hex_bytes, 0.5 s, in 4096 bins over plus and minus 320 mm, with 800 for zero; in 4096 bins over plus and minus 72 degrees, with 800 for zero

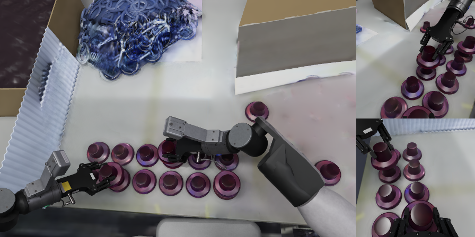R -102 755 245, -77 62 14, 19 1 98, 42. L -281 752 177, 65 62 44, 56 0 -83, 41. Camera 860, -9 91 41, 100 10 0

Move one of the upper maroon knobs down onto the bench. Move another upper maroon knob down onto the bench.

8068BF8177A1801849FFF8447828578507FF7C6FFF
